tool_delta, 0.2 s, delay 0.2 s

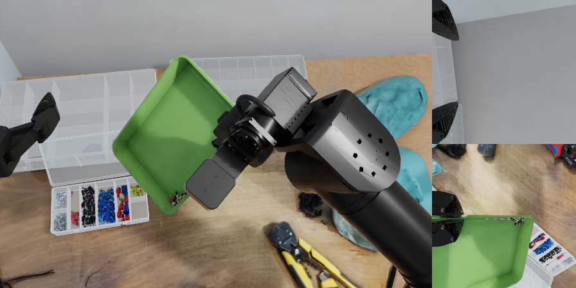R 17 638 357, -21 93 30, -76 -35 55, 2. L -308 551 422, 7 28 96, 100 -2 -7, 92. Camera 874, 0 86 51, 100 0 0

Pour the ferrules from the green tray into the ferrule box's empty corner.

R513570496536487487498 L500501500500500500500
